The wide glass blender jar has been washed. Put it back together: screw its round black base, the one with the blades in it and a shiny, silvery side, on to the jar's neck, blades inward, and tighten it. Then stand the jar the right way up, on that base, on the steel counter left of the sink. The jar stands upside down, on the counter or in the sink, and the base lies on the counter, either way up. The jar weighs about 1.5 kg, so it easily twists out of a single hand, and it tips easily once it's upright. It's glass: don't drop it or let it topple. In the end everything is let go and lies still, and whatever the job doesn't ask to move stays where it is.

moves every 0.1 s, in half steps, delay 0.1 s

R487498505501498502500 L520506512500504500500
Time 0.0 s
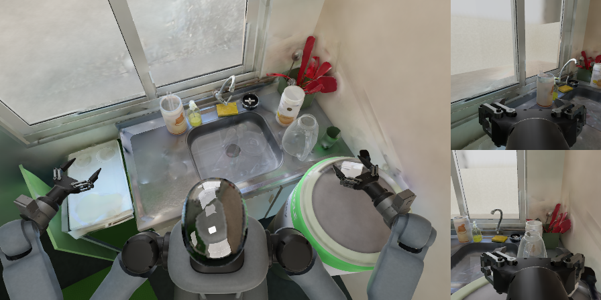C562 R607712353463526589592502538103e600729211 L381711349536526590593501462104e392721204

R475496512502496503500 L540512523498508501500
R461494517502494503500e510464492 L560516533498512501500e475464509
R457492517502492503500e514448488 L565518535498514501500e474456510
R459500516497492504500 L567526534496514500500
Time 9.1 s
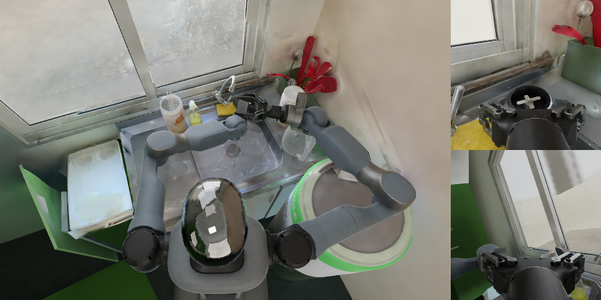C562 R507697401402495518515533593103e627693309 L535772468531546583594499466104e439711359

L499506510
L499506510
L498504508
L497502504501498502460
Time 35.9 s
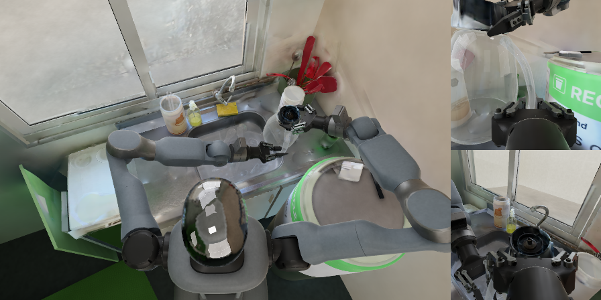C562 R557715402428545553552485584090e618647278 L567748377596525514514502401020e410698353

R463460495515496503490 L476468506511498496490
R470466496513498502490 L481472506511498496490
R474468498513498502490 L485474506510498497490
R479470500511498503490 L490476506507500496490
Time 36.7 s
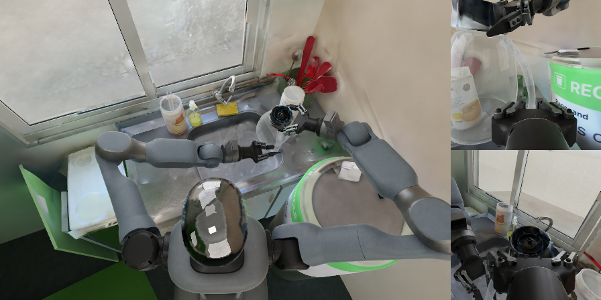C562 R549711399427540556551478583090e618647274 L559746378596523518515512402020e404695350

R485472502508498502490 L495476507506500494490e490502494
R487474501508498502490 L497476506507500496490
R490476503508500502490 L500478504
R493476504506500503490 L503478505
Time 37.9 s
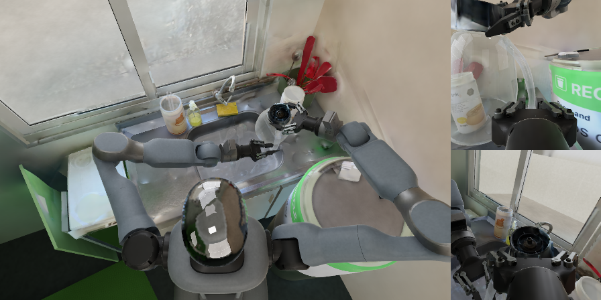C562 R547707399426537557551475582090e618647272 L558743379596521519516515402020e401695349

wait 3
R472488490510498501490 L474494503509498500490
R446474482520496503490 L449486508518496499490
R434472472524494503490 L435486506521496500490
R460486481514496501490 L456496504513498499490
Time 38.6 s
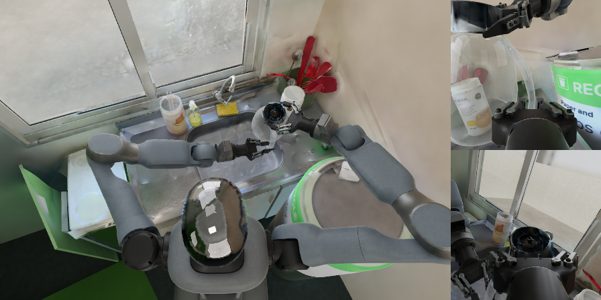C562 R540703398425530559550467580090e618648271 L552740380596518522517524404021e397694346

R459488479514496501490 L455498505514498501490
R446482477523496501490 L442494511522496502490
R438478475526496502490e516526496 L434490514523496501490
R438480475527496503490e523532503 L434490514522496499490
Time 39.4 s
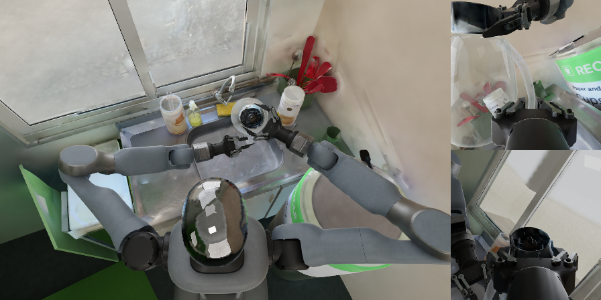C562 R517694388421507561547443567090e623655272 L530735384595510529519554418021e380692333

R453494478522494506490e531560531 L446496514519496501490
R455496477522494506490 L447496516521496500490
R443494472531494506490 L436490520530496500490
R459498479521496504490 L448496517518496499490
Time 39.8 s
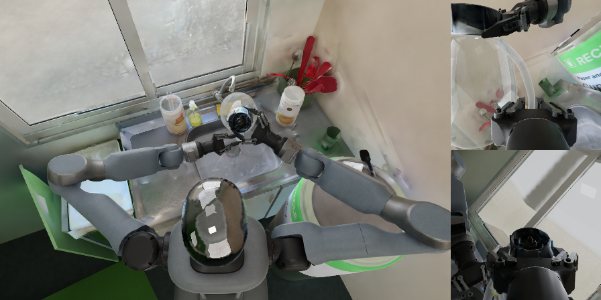C562 R506691383419492557546432557090e627663280 L519732386595504531520569430021e374693325

R460504481521496504490e501524555 L448498517518496499490
R446500473532494505490e491516583 L435492523530496500490
R464506481519496505490 L450498521519494501490
R466510484521494504490 L450498521517494502490
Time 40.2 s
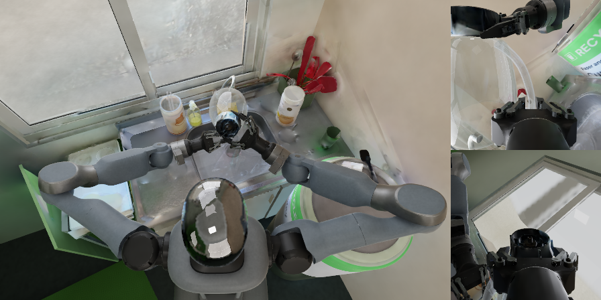C562 R496690378417479552547424545090e626667294 L509730388595498531520580444022e369695319

R451506474532492505490 L436490524528496501490
R442512470535492506490 L424488528532496500490
R446516473535492506490 L427488529532496500490
R450516473535490506490e458534597 L430486527533496502490e483520469
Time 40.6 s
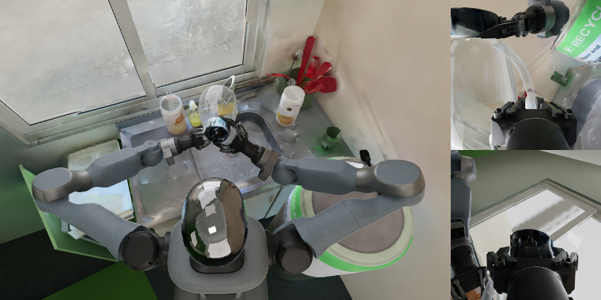C562 R486690372415465540548418530090e619667312 L498727391595493529519590462022e365696313

R451518474538492506490e456542589 L430484527533496502490e487520473
R454520475538492506490 L434484525532498500490
R457522476538490506490 L435482523532498500490
R460522477538490506490 L436480522532498500490
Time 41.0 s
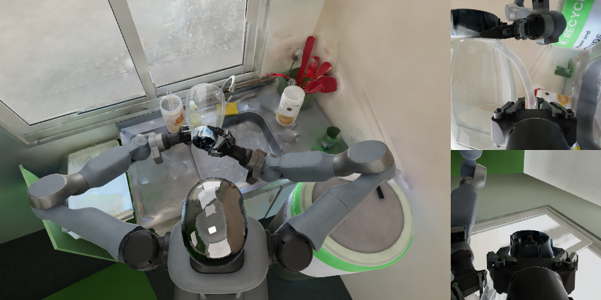C562 R476692366415452522551414510090e609674330 L486725393596488525516598485022e363699309

R461524478538492506490e464558554 L437480519530498501490
R462528480537492505490e470566544 L441480517530500501490
R464530481537492505490 L443480516532500500490
R464532481540492505490 L446480514533500502490
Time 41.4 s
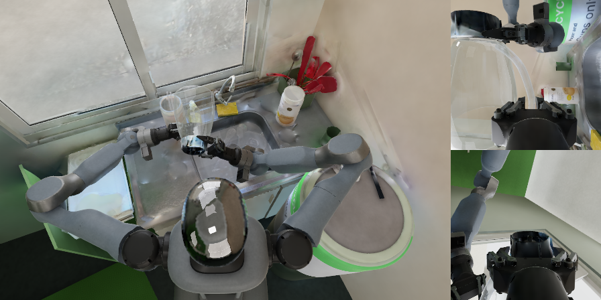C562 R467696360416446501554416492090e600683341 L476722395597486519512599509022e362700307

R466534480540492505490e464552534 L449480510531500503490e500488500
R469536481539492504490e471558525 L449480508531500503490e500482500
R471538484539492504490 L453482506531502503490
R471538484539492504490 L455482502531502503490
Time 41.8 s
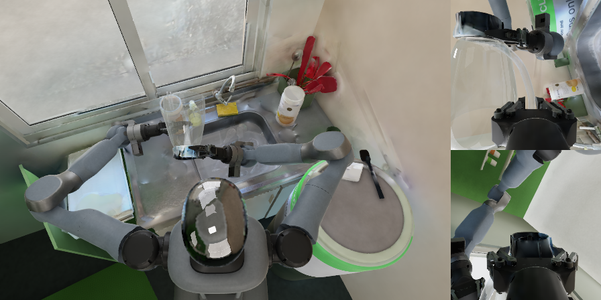C562 R460703355418446479558423474090e592692348 L467719395598486512509595531022e362699307

R472538486539492504490e465538519 L459484500532502505490
R474540487539492504490e472542516 L461484496532502505490
R474542490538492502490 L461486496532502505490
R475544489539492501490 L465488490533504507490e498482497
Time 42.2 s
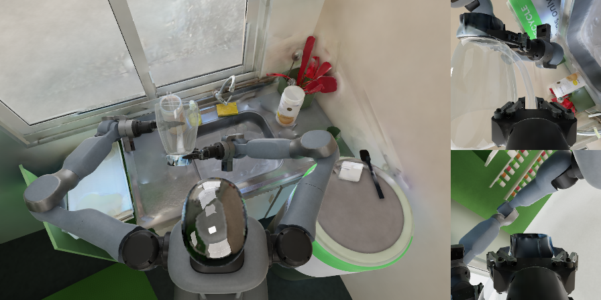C562 R454710350421454459561433458090e584698353 L460718393599490506506586552022e362698307

R477544488539494501490e467518514 L466488489532504508490e499480494
R480546488539494501490e474522510 L472492486532504508490
R478548489539494501490 L472496483532504508490
R480550488539492501490 L473500481530504509490
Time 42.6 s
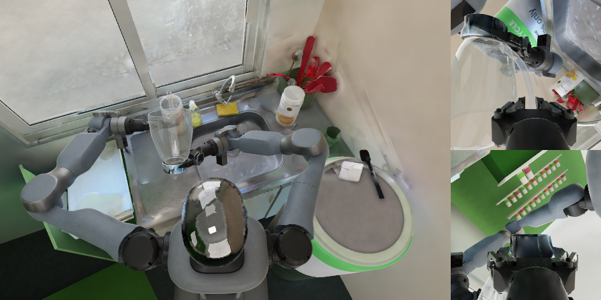C562 R449720347424469443564446445090e576699356 L454717390600497500502572570021e362695306

R483548489539492501490 L477500479530504509490
R485554490540494498490e478504505 L480506477530504509490
R485556490539494497490e482504505 L481510474530504509490
R486554492537494500490 L483514473530504509490
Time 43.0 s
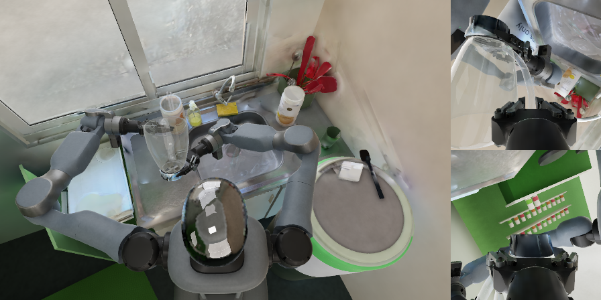C562 R445732345427489432566462435090e570698358 L450718386600505497500555583021e361694303

R487558489538494499490 L486518471529504511490
R490564490539494497490 L490526469529502511490
R490564490539494497490 L494532469529502511490
R491568489537494497490e488492502 L497542470526504510490
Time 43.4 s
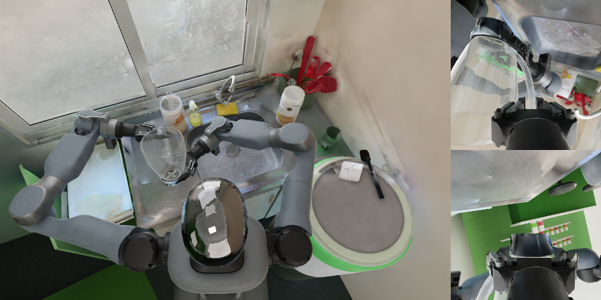C562 R443745344430511430567478429090e566696359 L447722381599515496498536593020e359694297

R493562488533494498490e494498501 L499544473524504510490
R495542487522496502490 L500536479516500507490
R494532485515496503490 L501534486510500506490
R496530489513496502490 L501534490509500504490
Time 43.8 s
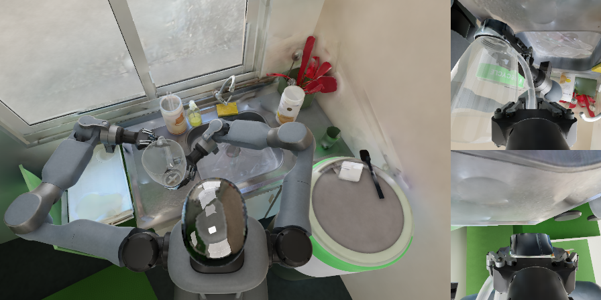C562 R442759344431529433568492427090e564695359 L447729376597523497498520598020e357695292

R496526489511496503490 L501534493508500502490
R496520489509496504490e503518501 L499530494506498503490
R497516486506496503490e504522500 L499526494
R495508487505496504490 L498520497503498501490
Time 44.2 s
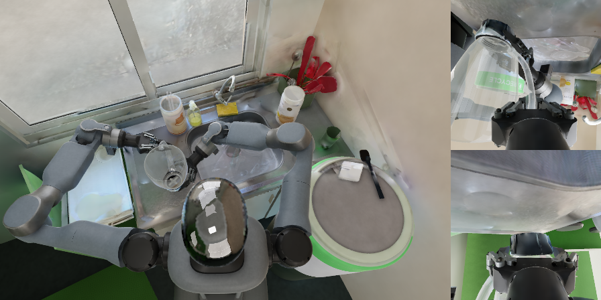C562 R442765345432534435568495427090e564695359 L447733375597526498498516599020e357696291

R495504487505496504490 L499518498504500500490
R495502487503496505490 L497516499
R496502484503496505490e504518500 L497518499503498501490
R494504485503496505490e506520499 L499518498
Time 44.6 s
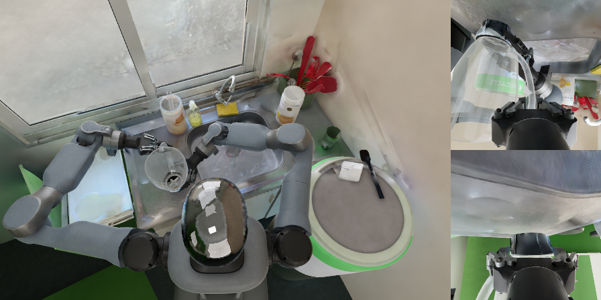C562 R442768345433537436568497427090e564697359 L447735374596526498498513599020e357696290

R496500484503496505490 L497516499
R494498485502496503490 L497514499503498501490
R494494485500496504490 L498510501
R494492485500496504490e502508499 L498508501
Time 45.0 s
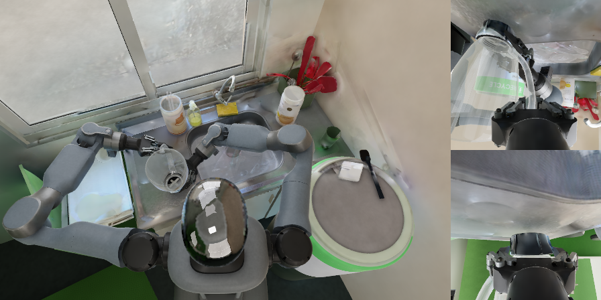C562 R442770345433538437568498427090e565699359 L447737374596527498498512599020e357696289

R494490485499496507490 L498508501
R496488484499496507490 L498506501
R497488486499496507490 L499506503
R495488487498496505490 L497506504
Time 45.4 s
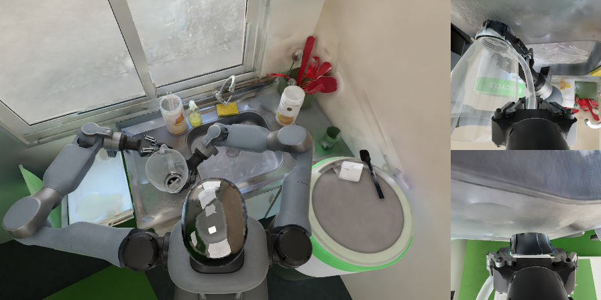C562 R442770345433538436568498427089e565700359 L447737373596528498498512599020e357696289

R495490487 L497506504
R496490489 L497506504
R495490487 L497508504
R496492489 L497506504
R496492489 L497506504
R496490489 L497506504
R496490489 L497506504
R496490489 L497506504
R496490489 L496506505
R496490489 L496506505
R497500490498498501490 L497516506496498500490
R496508493497498499490 L496526509493498499490
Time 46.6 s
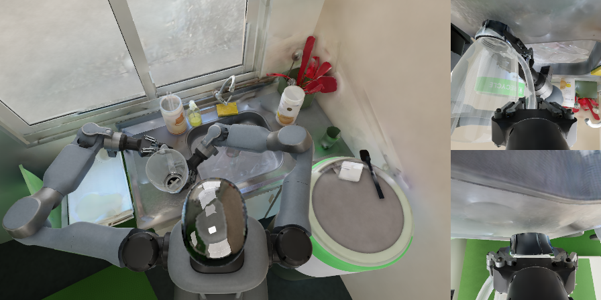C562 R442770345433538436568498427089e565700359 L447737373596527498499512599020e357696290

R498514492495498498490 L497532511491498500490
R498512492495498498490 L497530511491498500490
R498504492 L498520508494498501490
R496504493 L496518505
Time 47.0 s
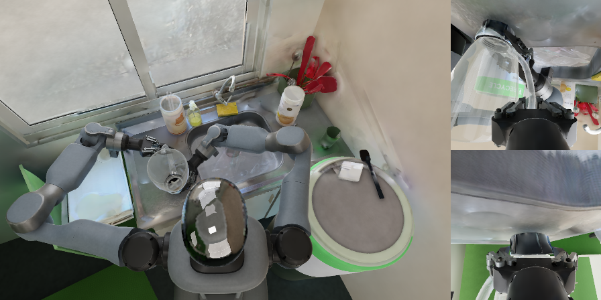C562 R442773345434538435568495427089e564702359 L448741375596527497499516599020e358696293

R496506493497498499490 L495518503
R497508495 L497518502
R500504496e502514499 L499514503
R500506496e503514498 L499514503
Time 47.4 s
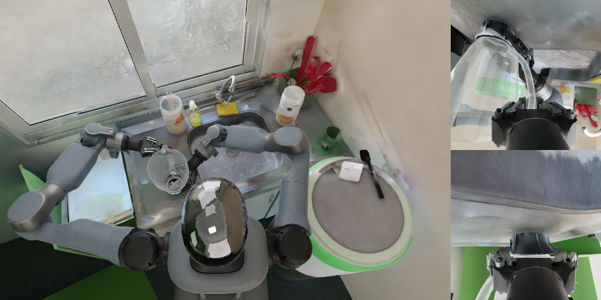C562 R442774345434538435569494428089e563703359 L447742375596527497498518598020e358697293

R499508498 L499514503
R499508498 L498514501
R499506498 L498510501
L500506500
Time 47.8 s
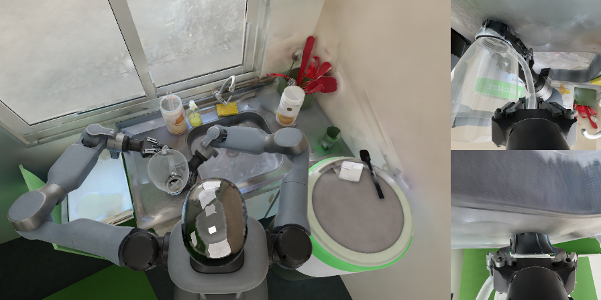C562 R442775345434538434569494428089e563705359 L447744375596528497498518598020e358697294

L500506500
L498506501
L498506501
L500504500
L500504500
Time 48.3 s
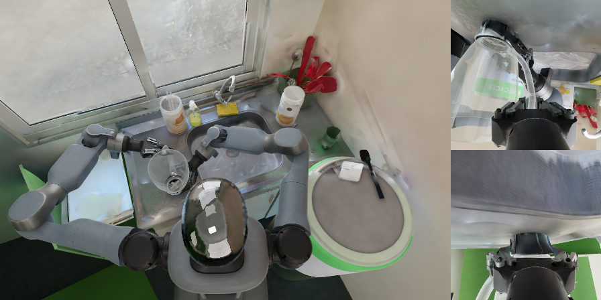C562 R442776345434537434569494428089e563705359 L447744375596527497498517598020e358697294

L498504501
L498504501
L500504500
L500504500
L498504501
L498504501
R499500498
R498500501 L498502501
R498500501500500500515 L498502501500500500514
R498500501500500500515 L498502501500500500512
R500500500500500500513 L500502500500500500511
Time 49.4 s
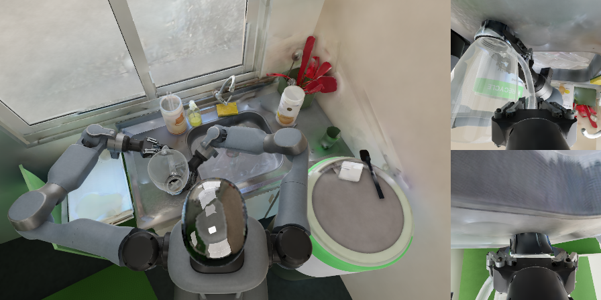C562 R442775344435537434569494428099e563705359 L447744376596527497498517599029e358697294

R505506504502502499505
R506508506
R506508506
R506508506
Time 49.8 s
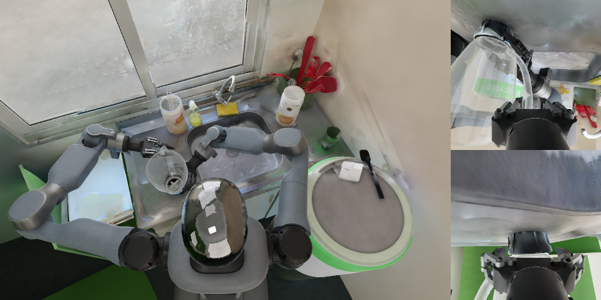C562 R441775344434536434569494428103e563705359 L447744376596527497498517599032e358697294

R526506527 L472498499
R546504545 L447496500
R545502553 L442498507
R538502543 L454494507
